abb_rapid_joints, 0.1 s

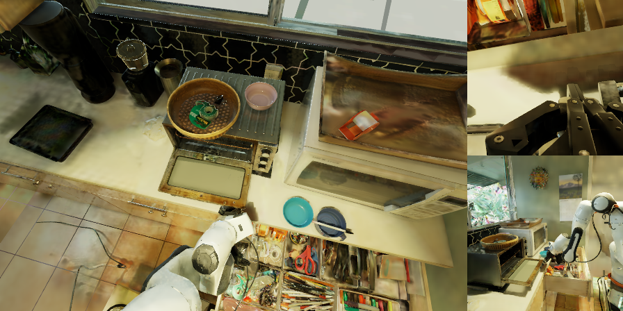R joints 11 9 -22 -152 -17 199 13, 560 -73 33, 60 -7 -80, 12 99 0, 0. Camera 362 -122 882, 43 16 -89, 34 -94 0
MoveAbsJ [10.9,8.5,-22.5,-151.7,-16.6,199.0,13.5], vmax, fine, tool0;
g_MoveTo 0.0;

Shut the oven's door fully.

MoveAbsJ [13.1,3.0,-24.0,-151.7,-13.6,194.5,10.6], vmax, fine, tool0;
